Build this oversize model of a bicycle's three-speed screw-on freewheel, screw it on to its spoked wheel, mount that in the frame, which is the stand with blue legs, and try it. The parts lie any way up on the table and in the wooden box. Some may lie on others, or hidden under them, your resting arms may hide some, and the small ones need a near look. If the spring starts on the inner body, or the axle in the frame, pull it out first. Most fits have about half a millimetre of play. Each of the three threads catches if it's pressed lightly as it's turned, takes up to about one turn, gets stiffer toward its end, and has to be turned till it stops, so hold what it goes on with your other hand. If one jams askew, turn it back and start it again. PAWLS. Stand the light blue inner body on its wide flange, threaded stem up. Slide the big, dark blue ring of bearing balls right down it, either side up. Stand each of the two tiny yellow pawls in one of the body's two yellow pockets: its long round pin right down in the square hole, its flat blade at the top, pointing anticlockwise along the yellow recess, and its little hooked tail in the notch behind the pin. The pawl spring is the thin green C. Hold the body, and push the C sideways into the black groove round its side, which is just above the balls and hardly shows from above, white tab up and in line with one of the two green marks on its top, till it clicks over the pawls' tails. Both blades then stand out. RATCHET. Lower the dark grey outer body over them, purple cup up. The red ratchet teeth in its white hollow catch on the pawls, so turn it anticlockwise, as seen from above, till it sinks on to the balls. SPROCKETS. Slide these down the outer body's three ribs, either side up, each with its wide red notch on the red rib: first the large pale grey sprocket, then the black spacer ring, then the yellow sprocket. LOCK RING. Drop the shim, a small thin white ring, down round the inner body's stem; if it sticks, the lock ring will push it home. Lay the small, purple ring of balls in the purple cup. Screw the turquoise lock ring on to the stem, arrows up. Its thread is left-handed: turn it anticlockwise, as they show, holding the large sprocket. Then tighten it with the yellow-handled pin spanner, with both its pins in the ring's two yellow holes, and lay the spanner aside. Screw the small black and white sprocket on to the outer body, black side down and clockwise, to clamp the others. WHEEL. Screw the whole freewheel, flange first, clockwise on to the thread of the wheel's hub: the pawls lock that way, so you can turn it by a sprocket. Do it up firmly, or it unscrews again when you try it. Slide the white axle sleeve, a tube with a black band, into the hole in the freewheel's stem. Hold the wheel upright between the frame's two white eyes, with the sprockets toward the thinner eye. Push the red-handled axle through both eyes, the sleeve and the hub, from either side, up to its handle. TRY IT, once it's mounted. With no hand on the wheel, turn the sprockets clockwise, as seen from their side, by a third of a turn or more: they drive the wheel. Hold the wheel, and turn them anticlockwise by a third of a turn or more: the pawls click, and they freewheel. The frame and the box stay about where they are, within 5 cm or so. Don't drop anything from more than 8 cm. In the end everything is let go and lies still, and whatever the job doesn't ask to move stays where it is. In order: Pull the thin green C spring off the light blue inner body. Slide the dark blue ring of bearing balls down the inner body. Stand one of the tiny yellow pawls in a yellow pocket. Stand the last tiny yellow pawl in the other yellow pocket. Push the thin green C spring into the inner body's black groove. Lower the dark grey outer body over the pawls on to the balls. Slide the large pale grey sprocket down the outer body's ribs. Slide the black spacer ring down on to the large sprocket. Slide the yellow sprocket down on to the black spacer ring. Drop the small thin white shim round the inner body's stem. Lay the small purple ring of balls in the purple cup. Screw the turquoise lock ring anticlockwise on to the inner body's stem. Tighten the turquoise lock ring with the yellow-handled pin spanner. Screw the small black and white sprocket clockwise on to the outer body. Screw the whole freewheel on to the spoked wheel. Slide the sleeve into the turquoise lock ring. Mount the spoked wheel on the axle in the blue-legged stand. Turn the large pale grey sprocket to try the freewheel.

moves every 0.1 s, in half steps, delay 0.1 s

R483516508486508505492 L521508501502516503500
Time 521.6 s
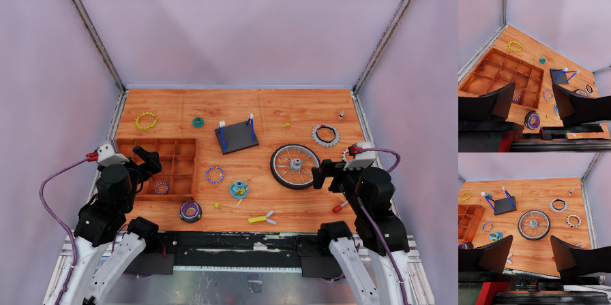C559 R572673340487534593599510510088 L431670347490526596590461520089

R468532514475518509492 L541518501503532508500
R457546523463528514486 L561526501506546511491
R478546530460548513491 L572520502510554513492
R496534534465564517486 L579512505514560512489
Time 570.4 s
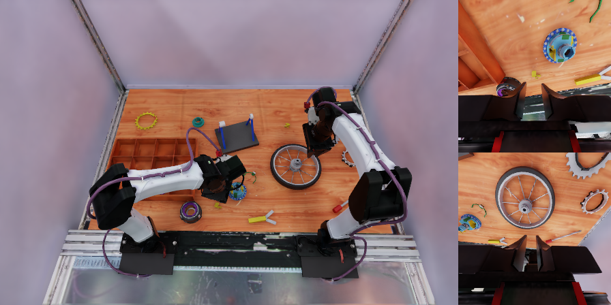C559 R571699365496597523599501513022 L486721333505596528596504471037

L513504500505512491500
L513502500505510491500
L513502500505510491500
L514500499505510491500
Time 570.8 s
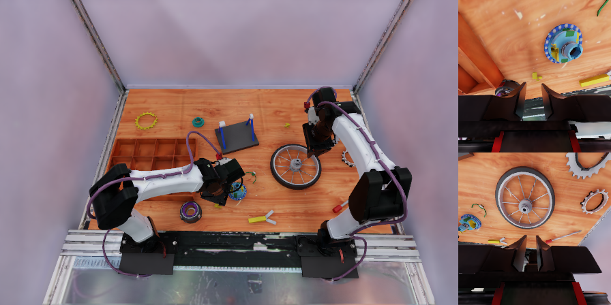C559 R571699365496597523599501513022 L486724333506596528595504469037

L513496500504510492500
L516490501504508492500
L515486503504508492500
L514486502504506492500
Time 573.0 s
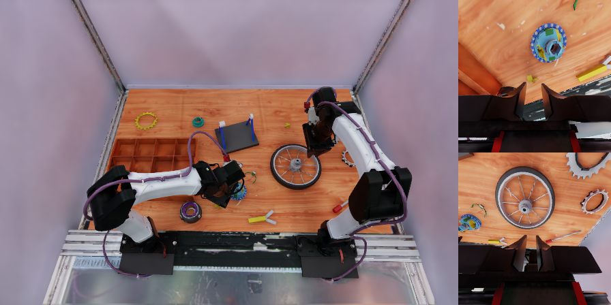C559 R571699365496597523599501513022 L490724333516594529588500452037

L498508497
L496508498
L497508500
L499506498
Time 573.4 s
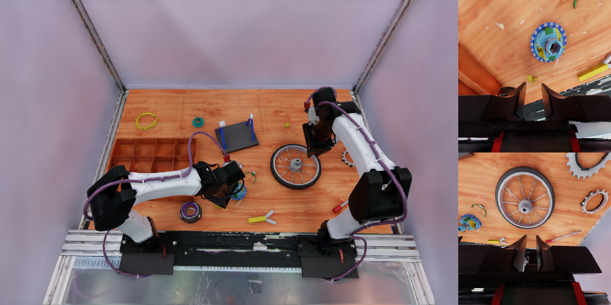C559 R571699365496597523599501513022 L489724332516594529587501451037

L500504500
hold
L500508500
L500512500
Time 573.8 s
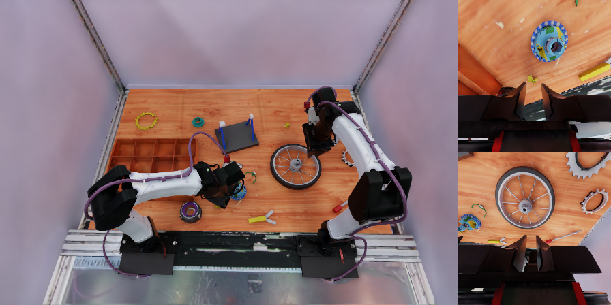C559 R571699365496597523599501513022 L489725332515595529587501451037

L500512500
L500516500
L501516502
L501514502
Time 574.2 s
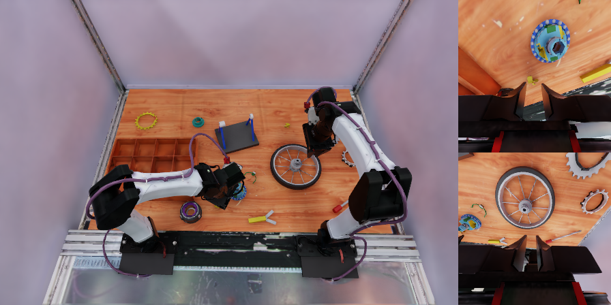C559 R571699365496597523599501513022 L489727332515595529587501451037

L501514502
L501514502
L501512502
L500516500
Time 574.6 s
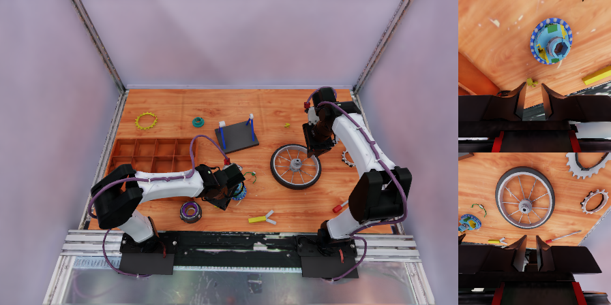C559 R571699365496597523599501513022 L489729332515595529587501451037

L501516502
L501514502
L501508502
hold
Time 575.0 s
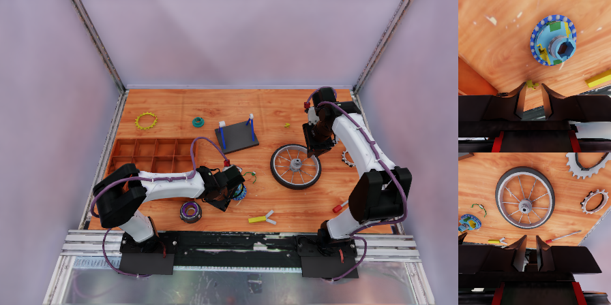C559 R571699365496597523599501513022 L489732332515595529587501451037

hold
hold
hold
L500500500500500500464
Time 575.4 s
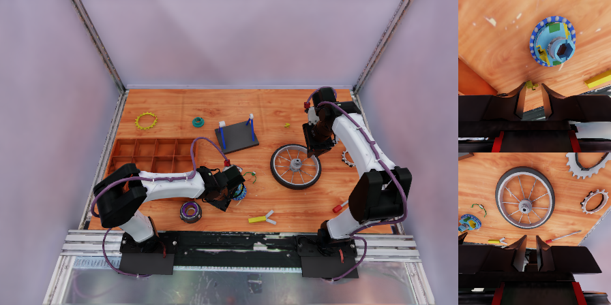C559 R571699365496597523599501513022 L489732332515595529587501451037

L500500500500500500464
L499500498500500500476
L495502496
L496502498
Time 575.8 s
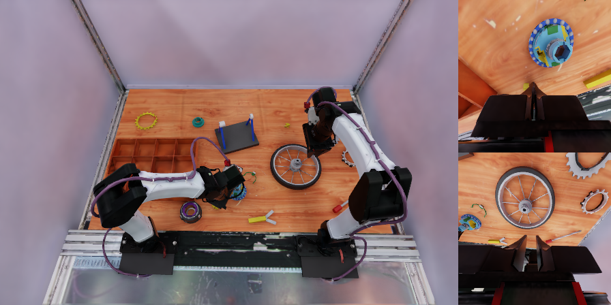C559 R571699365496597523599501513022 L490732332516594529587500451000

hold
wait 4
L497500500498498501535
L497500500498500501535
L497500500498500501529
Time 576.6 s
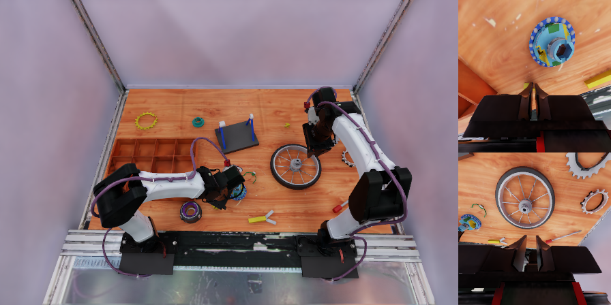C559 R571699365496597523599501513022 L489732332516594529587501451020

hold
hold
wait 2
L501486502
L501474502
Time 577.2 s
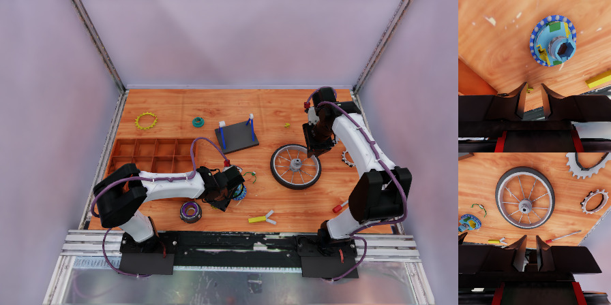C559 R571699365496597523599501513022 L489732332515595529587501451035

L503462500
L507452502
L508458504504500495500
L506466505504498495500
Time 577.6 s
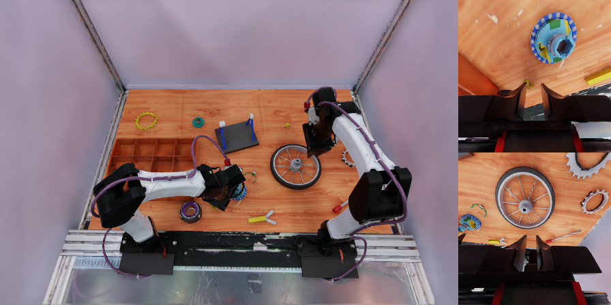C559 R571699365496597523599501513022 L488729331513595527587502450035

L506476505502498493500
L509480505502498493500
L512480506504498492500
L513480507504500492500
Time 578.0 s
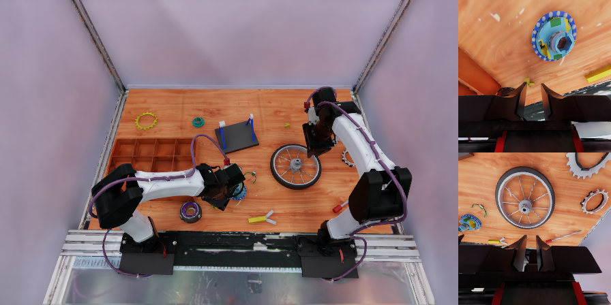C559 R571699365496597523599501513022 L488728331512596526587503450035

L513480507504500492500
L510484507502498493500
L505492504
L500500500
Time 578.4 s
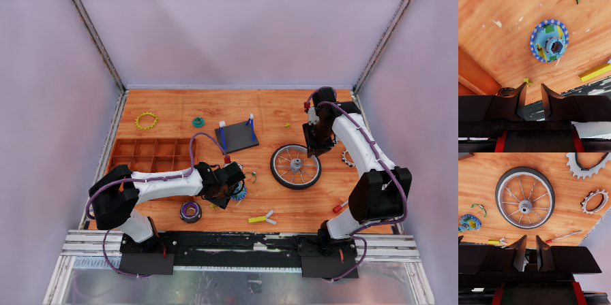C559 R571699365496597523599501513022 L489726332515595528587501450035

hold
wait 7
L497502500501484502500
L496502498501468502500
L493504498500454500500
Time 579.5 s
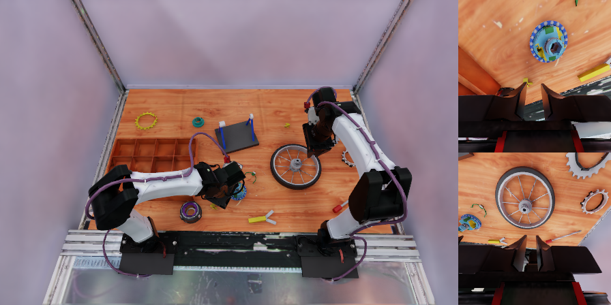C559 R571699365496597523599501513022 L490725332515595528588500453035

L490504500501446502500
L490502500502442503500
L492502499504440505500
L493502500504440505500
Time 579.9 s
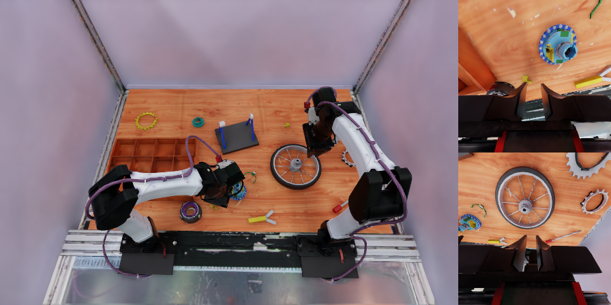C559 R571699365496597523599501513022 L488726331510595530597498475035

L493504500503438508500
L488506501503438508500
L487506500503438508500
L486506498503440508500
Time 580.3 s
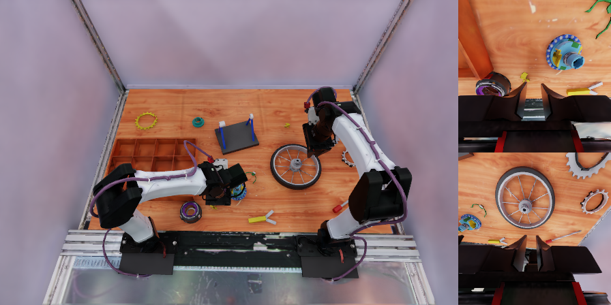C559 R571699365496597523599501513022 L488725331501595531600498503035

L486506498503440508500
L487504500505440509500
L484506499503440510500
L483504498503440510500
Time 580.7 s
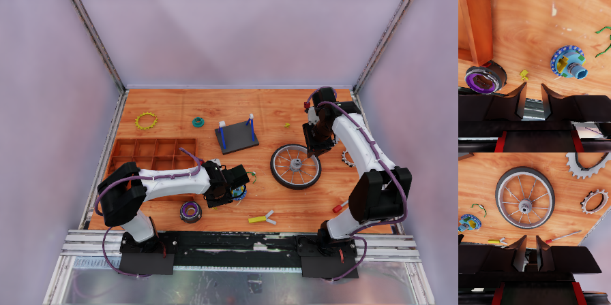C559 R571699365496597523599501513022 L488725331493595530595497531035

L480506497503440510500
L479506496503440510500
L479506496503440510500
L481506495501440512500
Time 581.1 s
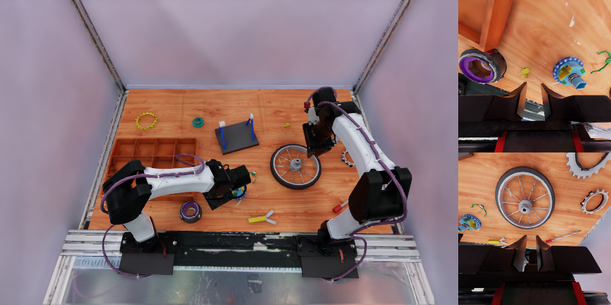C559 R571699365496597523599501513022 L488726330485595526583498556035

L481504495501440512500
L478504494497444510500
L480506493496460511500
L480506490496476511500
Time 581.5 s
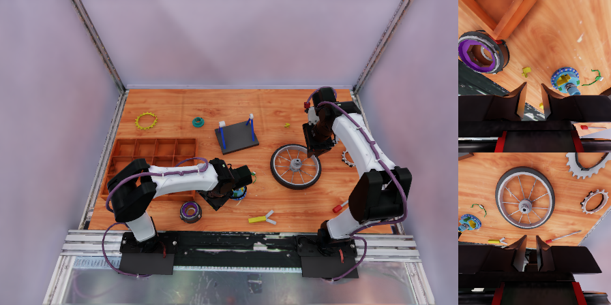C559 R571699365496597523599501513022 L487725331479595522565497576035

L482506493496488511500
L482506493496492511500
L484506495496496511500
L484506495496496511500
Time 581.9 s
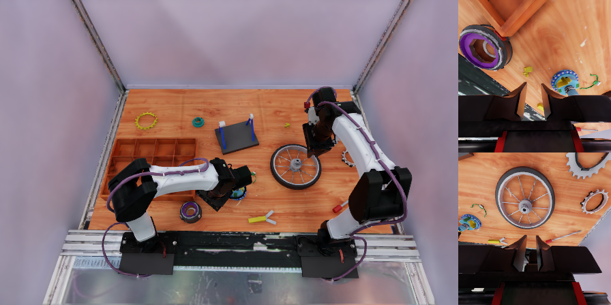C559 R571699365496597523599501513022 L487726330477595520560498580035

L486506495497498510500
L489502496498498507500
L493500498
hold
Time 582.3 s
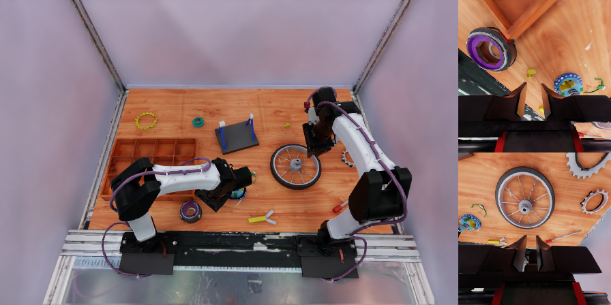C559 R571699365496597523599501513022 L485726329473595518559502581035

hold
L498502504495492496500
L499502506495492496500
L498502504495494496500
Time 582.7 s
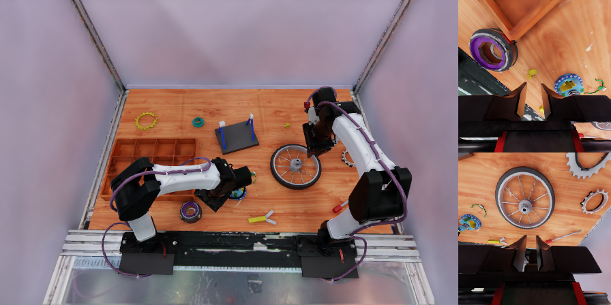C559 R571699365496597523599501513022 L484726330472595517558503581035

hold
L505502496
L505502496
L503502498
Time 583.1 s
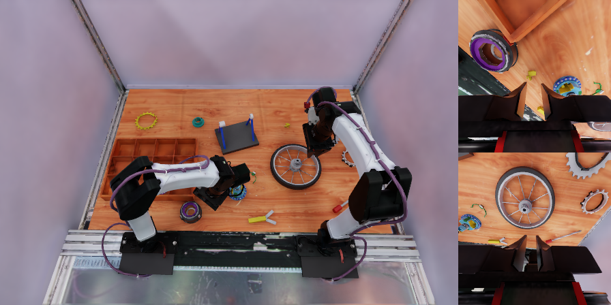C559 R571699365496597523599501513022 L484726330473595515556503583035

L503502498
hold
hold
L502504499
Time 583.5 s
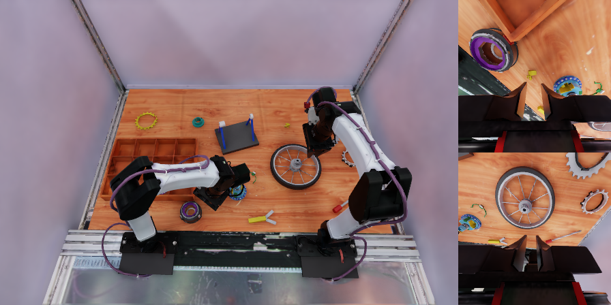C559 R571699365496597523599501513022 L484726330473595514556504583035

hold
hold
hold
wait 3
L497502500
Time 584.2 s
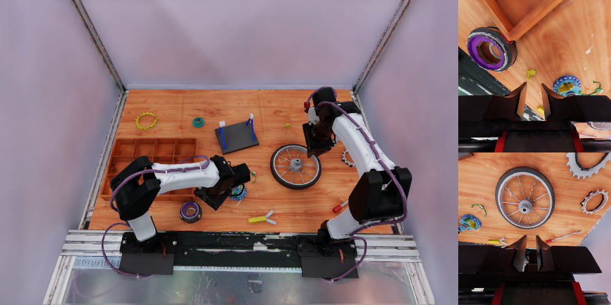C559 R571699365496597523599501513022 L485726330474595515556503583035

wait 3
L494502502494492499500
L494502502494492499500
L494500502496492498500
hold
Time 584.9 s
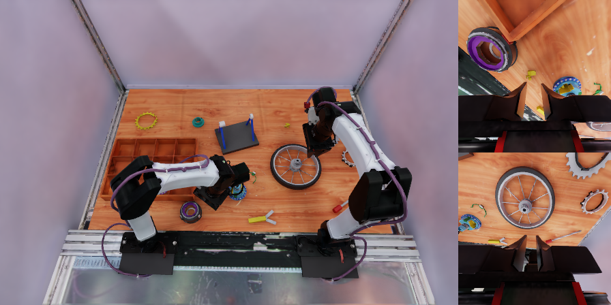C559 R571699365496597523599501513022 L484727330474596513555504584035

hold
hold
hold
hold
hold
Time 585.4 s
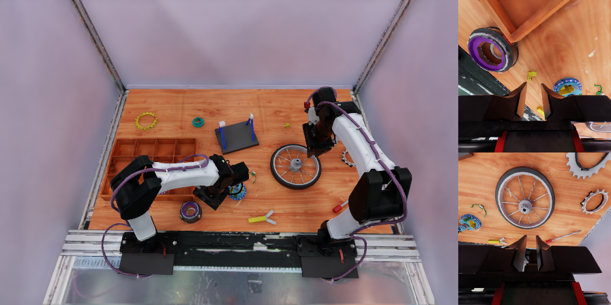C559 R571699365496597523599501513022 L484727330474596512554505584035

hold
L497500502495492496500
L497500502495492496500
L497500502496492498500
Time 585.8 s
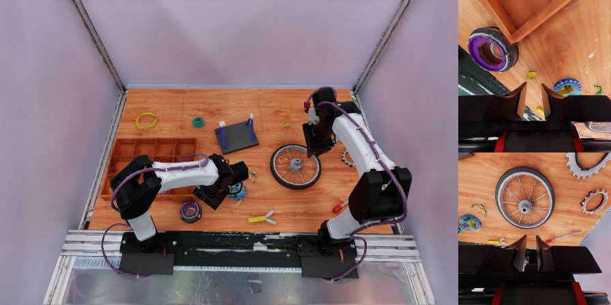C559 R571699365496597523599501513022 L484727331474596510552505585035

hold
L503498498
hold
L502496499
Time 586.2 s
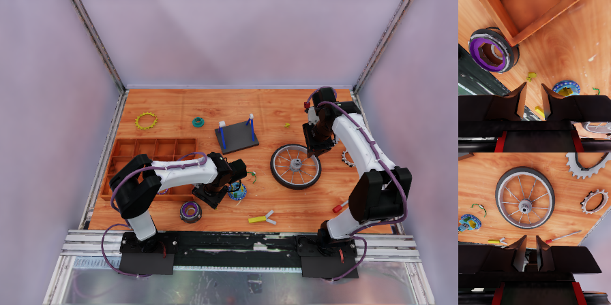C559 R571699365496597523599501513022 L483727331474596508551506586035

L502496499
L502496499
L502496499
L502496499
L502496499
L502496499
L501496502
L501496502
L503496500
L503496500
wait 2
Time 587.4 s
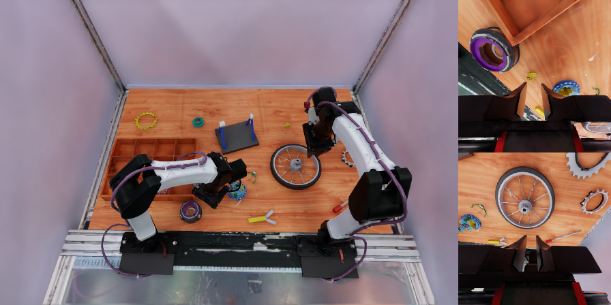C559 R571699365496597523599501513022 L483727331474596508551507586035

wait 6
L498502504495492496500
L498502504495492496500
L497502502495492496500
hold
hold
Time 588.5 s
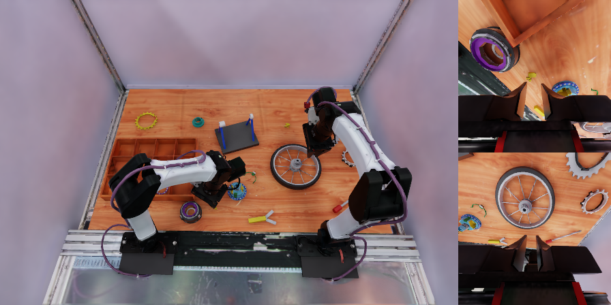C559 R571699365496597523599501513022 L483727331475597505549508587035

hold
hold
hold
hold
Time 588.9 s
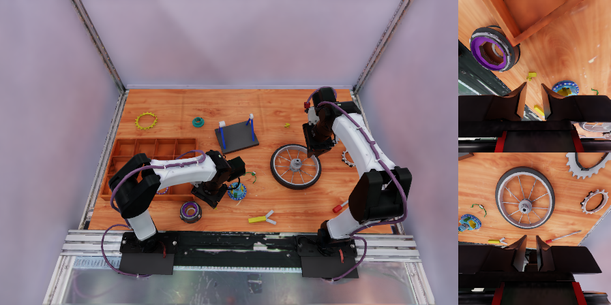C559 R571699365496597523599501513022 L483727331476597505548508587035

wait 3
L500500500503516500500
L500496500503534500500
L499494498503550500500
L497494500504564499500
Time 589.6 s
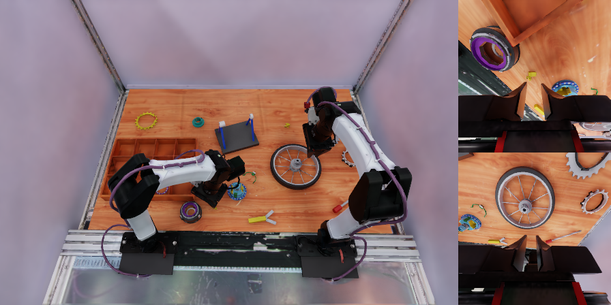C559 R571699365496597523599501513022 L483726331477597505551507586035

L496496501506570501500
L498498501506574501500
L501498502507576502500
L501498502507578502500
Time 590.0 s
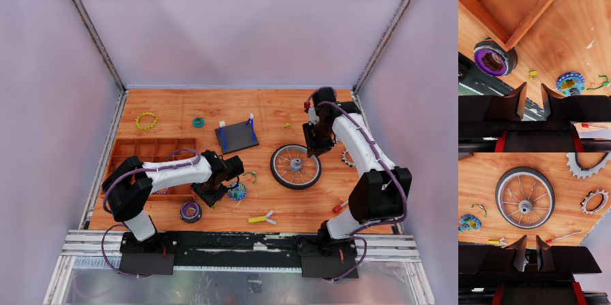C559 R571699365496597523599501513022 L483725331481598511570506571035

L501498502508578501500
L501496504508578501500
L502496506510578500500
L505496506511578501500
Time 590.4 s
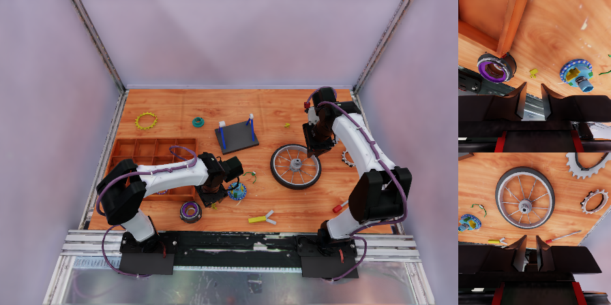C559 R571699365496597523599501513022 L482723330486598516587504549035

L505498506511578501500
L505496506511578501500
L506496508511578501500
L506496508511578501500
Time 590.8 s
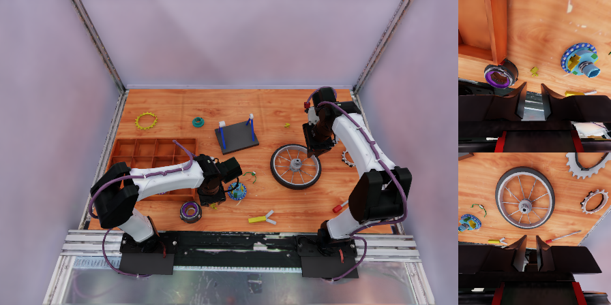C559 R571699365496597523599501513022 L482722329493598521598503521035

L509496508510578500500
L509496505510578500500
L511496504509578498500
L514496502508578497500
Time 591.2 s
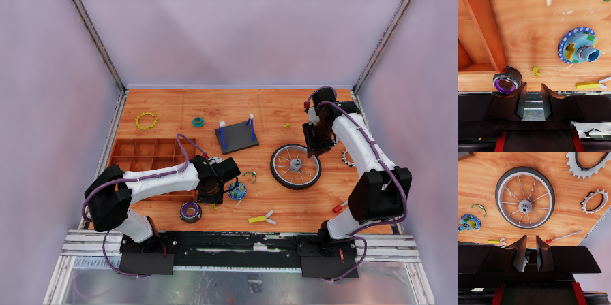C559 R571699365496597523599501513022 L481721330499597524600503492035

L517498502508576497500
L517500502508576497500
L518512504508562497500
L518520504506548495500
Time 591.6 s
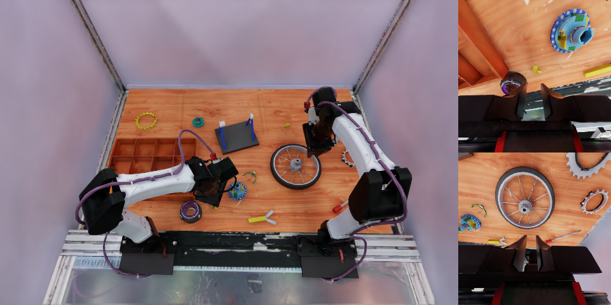C559 R571699365496597523599501513022 L481720329507597524594502465035

L519524505506534495500
L520524507506526495500
L523522507506522495500
L523522507506522495500
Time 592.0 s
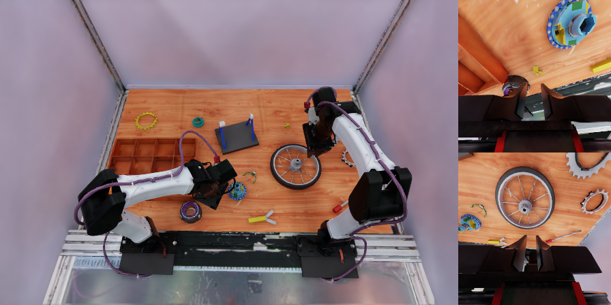C559 R571699365496597523599501513022 L480723329509597523589502455035

L520524507505520496500
L519520505505520496500
L519516505503518498500
L519514505503516498500
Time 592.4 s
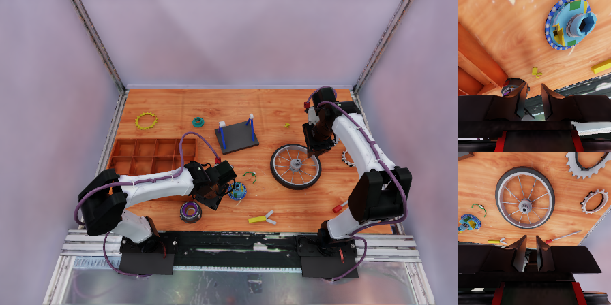C559 R571699365496597523599501513022 L481724329511597524588502453035

L516512505503516498500
L516512505504514499500
L516512505504514499500
L514512505504512499500
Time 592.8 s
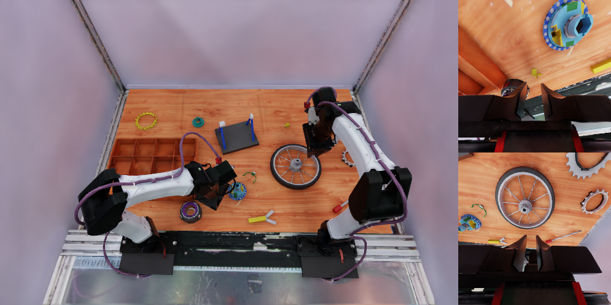C559 R571699365496597523599501513022 L482725330512596524587501451035

L510508503503510500500
L504502502502506499500
hold
hold
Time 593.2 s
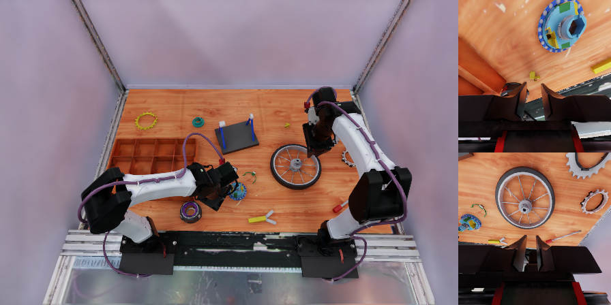C559 R571699365496597523599501513022 L483726330513596524585502447035

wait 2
L502504496500500500500
L506508495497504500500
L506510495
L503514498
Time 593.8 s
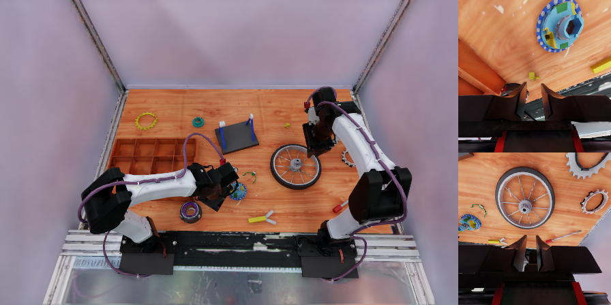C559 R571699365496597523599501513022 L483726330514596524584501446035

L502518499
L500518497
L502518499
L503518500
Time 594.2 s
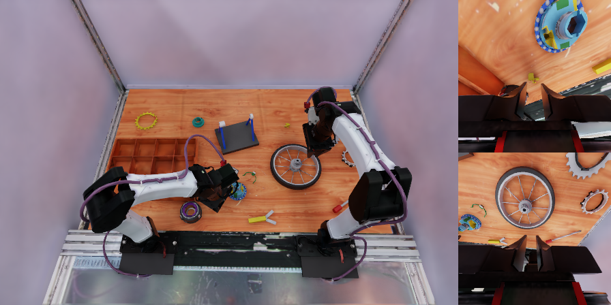C559 R571699365496597523599501513022 L484729329514596523584501445035

L503518500
L503520500
L502520499
L503518500
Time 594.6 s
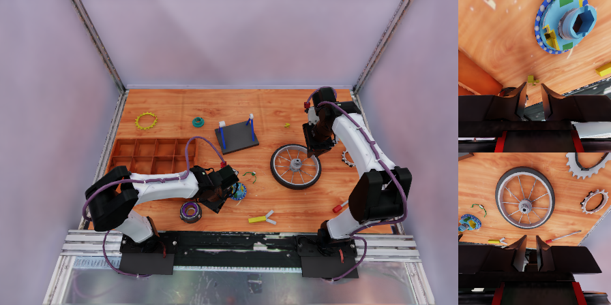C559 R571699365496597523599501513022 L483731329514596523584501445035

L503512500
L503506500
hold
hold
